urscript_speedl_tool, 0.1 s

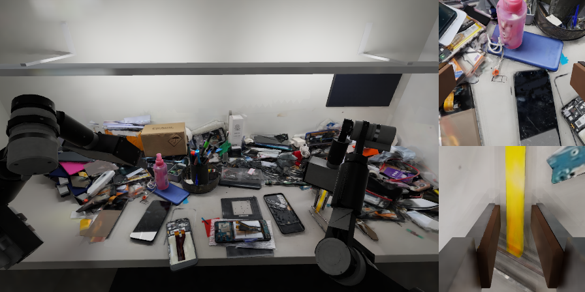R 350 541 527, 0 100 0, 81 0 -59, 19. L -256 350 500, 16 79 60, 96 0 -27, 74. Base. Camera 557, 0 50 86, 100 0 0

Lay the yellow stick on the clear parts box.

speedl(in_tool([-0.017, -0.022, -0.001, 0.06, -0.03, 0.00]), a=5) # right
rq_move(196) # right
speedl(in_tool([0.000, 0.000, 0.000, 0.00, 0.00, 0.00]), a=5) # left
rq_move(0) # left
set_base([0.000, 0.000, 0.00])
